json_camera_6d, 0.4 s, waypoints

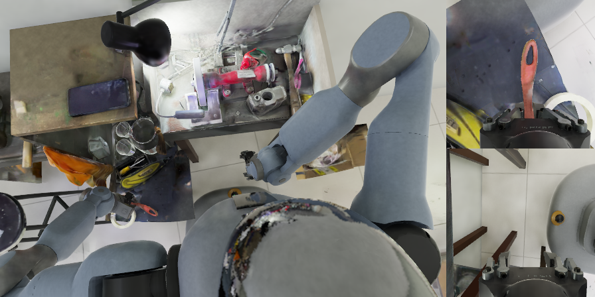R 73 62 965, -21 6 98, 22 97 -2, 55. L -390 247 1167, 9 22 97, -42 89 -17, 16. Camera 1249, 0 -19 -98
{"right": {"position": [0.073, 0.062, 0.965], "rotation": [0.953, -0.213, 0.217, 0.222, 0.975, -0.018], "gripper": 0.055}, "left": {"position": [-0.390, 0.247, 1.167], "rotation": [0.902, 0.394, -0.175, -0.422, 0.891, -0.166], "gripper": 0.016}}

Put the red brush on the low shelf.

{"right": {"position": [0.073, 0.062, 0.965], "rotation": [0.953, -0.213, 0.217, 0.221, 0.975, -0.017], "gripper": 0.056}, "left": {"position": [-0.402, 0.246, 1.176], "rotation": [0.905, 0.395, -0.160, -0.419, 0.892, -0.168], "gripper": 0.000}}
